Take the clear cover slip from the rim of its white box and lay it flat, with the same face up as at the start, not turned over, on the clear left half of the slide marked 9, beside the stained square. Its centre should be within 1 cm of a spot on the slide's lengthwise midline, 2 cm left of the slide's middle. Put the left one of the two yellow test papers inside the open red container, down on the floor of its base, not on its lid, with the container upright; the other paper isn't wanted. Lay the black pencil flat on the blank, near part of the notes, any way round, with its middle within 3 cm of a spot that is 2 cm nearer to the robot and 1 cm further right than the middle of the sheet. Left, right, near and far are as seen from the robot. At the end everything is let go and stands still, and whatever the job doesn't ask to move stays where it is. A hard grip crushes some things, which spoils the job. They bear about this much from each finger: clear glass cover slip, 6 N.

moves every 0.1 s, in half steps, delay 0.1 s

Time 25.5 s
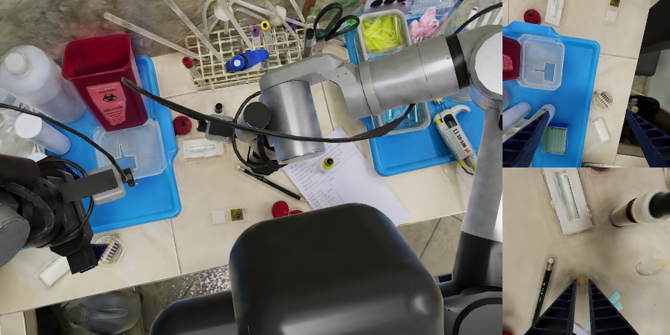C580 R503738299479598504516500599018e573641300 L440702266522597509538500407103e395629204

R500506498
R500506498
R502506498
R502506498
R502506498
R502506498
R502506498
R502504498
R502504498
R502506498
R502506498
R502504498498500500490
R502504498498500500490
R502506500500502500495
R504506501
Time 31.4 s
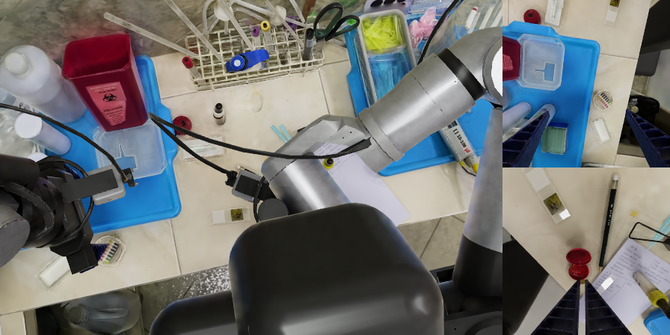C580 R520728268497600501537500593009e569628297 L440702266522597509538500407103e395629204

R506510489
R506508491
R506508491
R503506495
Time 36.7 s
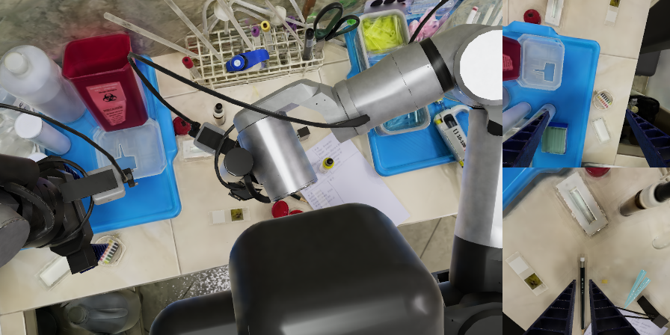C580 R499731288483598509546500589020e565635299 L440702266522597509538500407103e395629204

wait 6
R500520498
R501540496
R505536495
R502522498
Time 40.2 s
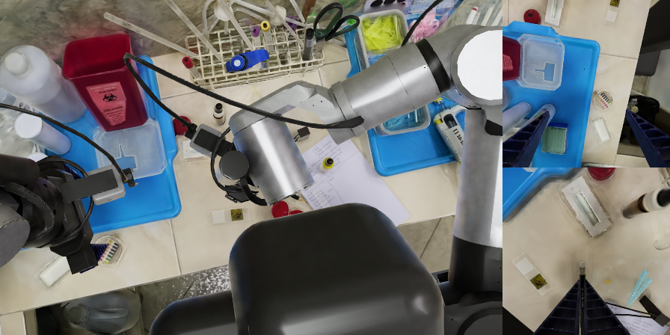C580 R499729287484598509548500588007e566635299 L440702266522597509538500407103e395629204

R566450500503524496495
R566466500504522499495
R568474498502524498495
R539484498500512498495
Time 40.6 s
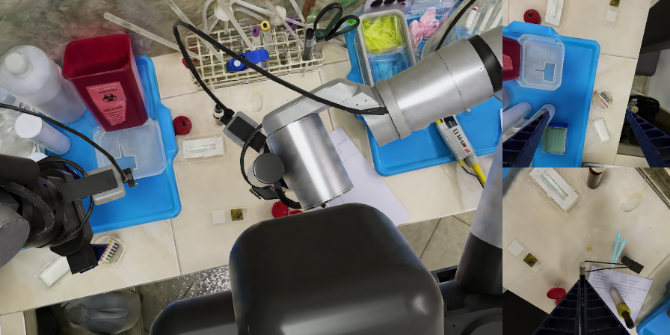C580 R513720287488598513564498577007e576628296 L440702266522597509538500407103e395629204

R539486498500514498495
R557480500503522496495
R563478501503524496495
R562480499503528496495
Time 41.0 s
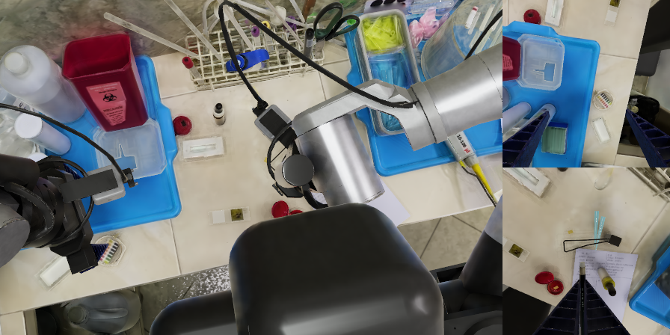C580 R523717287492598516574496567007e585625293 L440702266522597509538500407103e395629204

R566480498503534496495
R556486497503536496495
R546494497503536496495
R535504497503536495495
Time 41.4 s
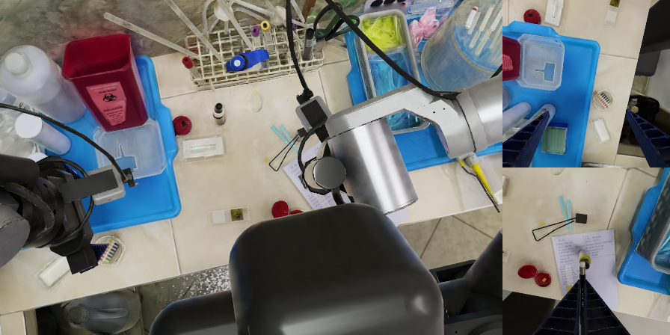C580 R534713286497598519587493549007e593622289 L440702266522597509538500407103e395629204

R527510498503536495495
R523526499503530496495
R523538499503526496495
R524556495499514496495
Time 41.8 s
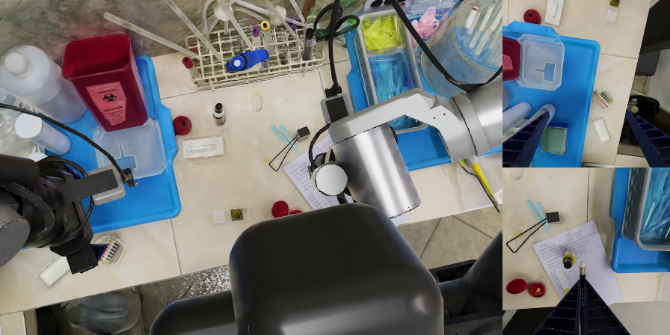C580 R540715287505598522596490525007e594622288 L440702266522597509538500407103e395629204

R521562496498504498495
R517546495
R513538495
R511538498498502500495
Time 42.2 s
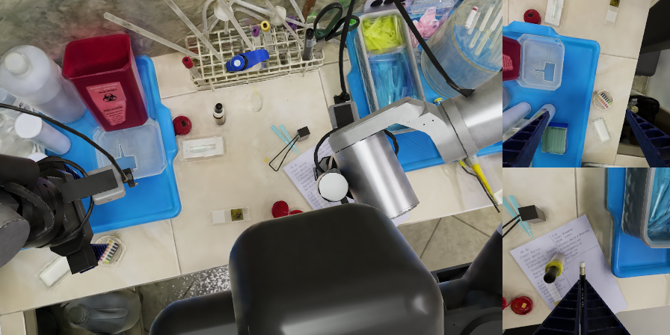C580 R544726287508597522598488518007e593628291 L440702266522597509538500407103e395629204

R513536495
R509530496
R505520497
R505516497498502500495
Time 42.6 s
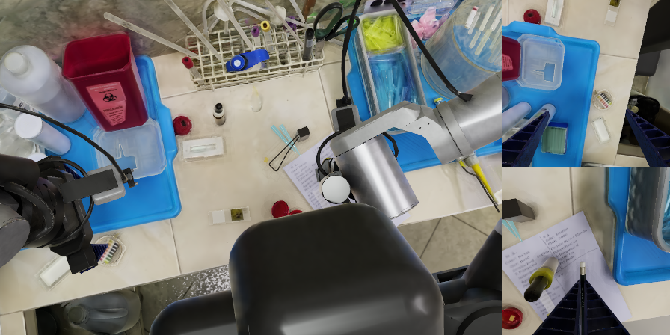C580 R546732287508597521598488517007e593631293 L440702266522597509538500407103e395629204

R504516499
R504516499
R502514498
R502510498
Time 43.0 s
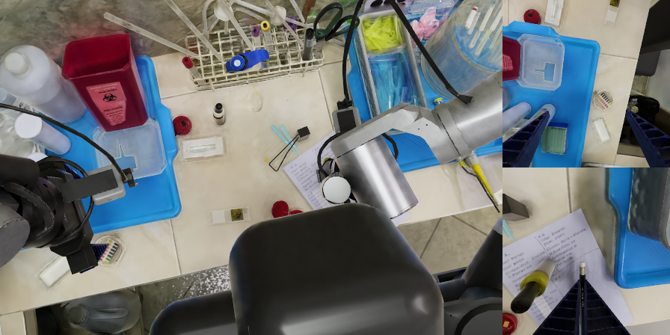C580 R547735287508597521598488517007e593633293 L440702266522597509538500407103e395629204

R500510498
R500512498
R500514498
R500510498
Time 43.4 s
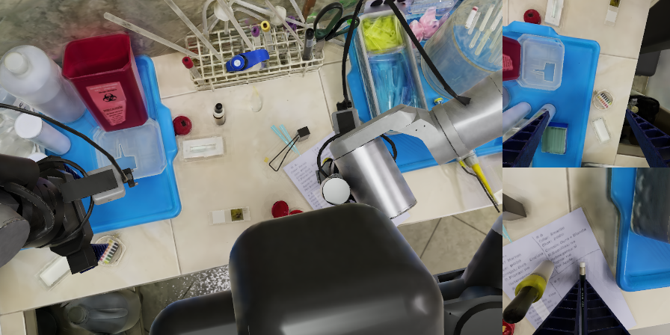C580 R547736287508597521598488517007e593634294 L440702266522597509538500407103e395629204

R500506498
hold
hold
R500502500500502500514
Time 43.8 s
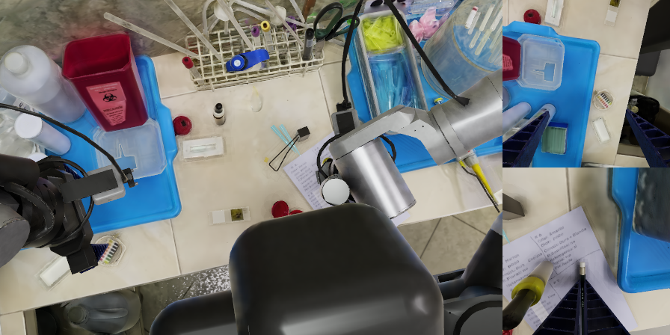C580 R547737287508597521598488517007e593635294 L440702266522597509538500407103e395629204

R500502500500502500512
R500502500500500500508
hold
hold
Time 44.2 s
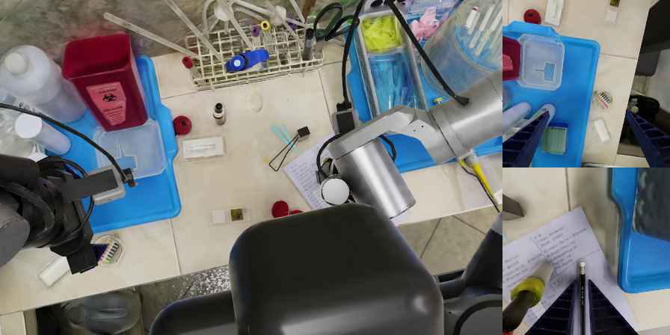C580 R547738287508597521598488516017e593634294 L440702266522597509538500407103e395629204

hold
R502468500
R505438503
R509422516
R516422520
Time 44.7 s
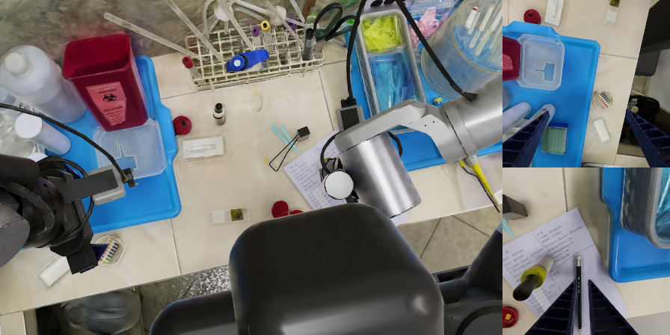C580 R548730287509598520598488516017e596630291 L440702266522597509538500407103e395629204

R533422529
R545422538
R554426542502502500540
R560430543502502500540
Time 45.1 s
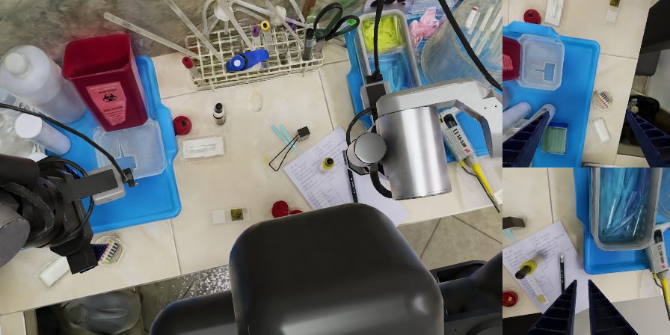C580 R556714292509598520598488517024e609624279 L440702266522597509538500407103e395629204

R564434544504502503540
R566436545504502503540
R537462526502504500540
R508486510502504500524
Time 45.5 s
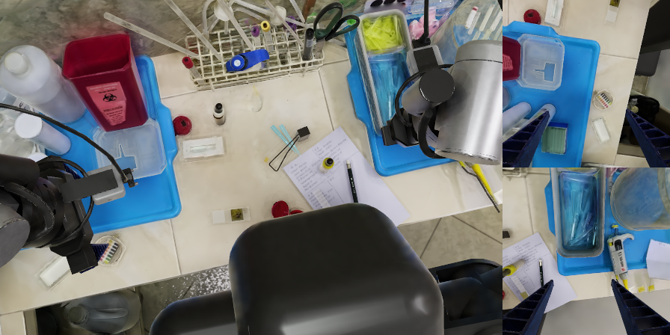C580 R569702300509598520598488517087e620624267 L440702266522597509538500407103e395629204

R500498500500500500509
hold
hold
hold
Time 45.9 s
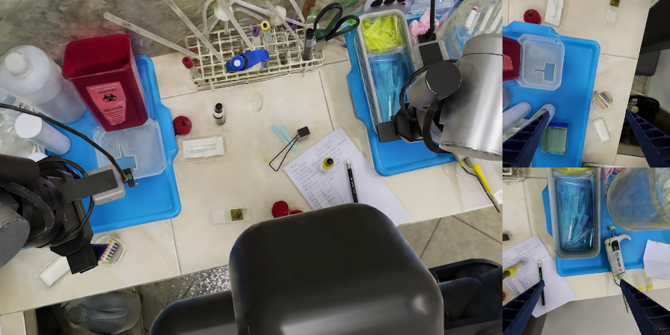C580 R569702301509598520598488516103e621624266 L440702266522597509538500407103e395629204

hold
hold
hold
hold
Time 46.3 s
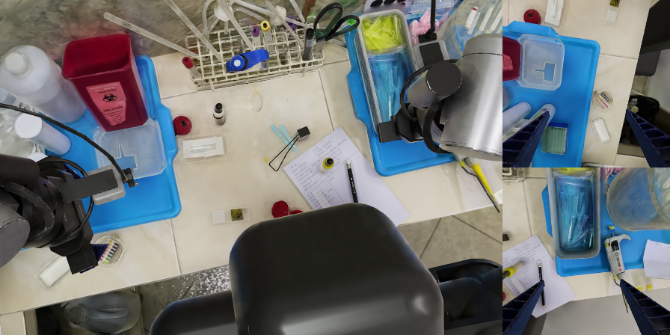C580 R569701301509598520598488516103e621624266 L440702266522597509538500407103e395629204

hold
hold
hold
hold
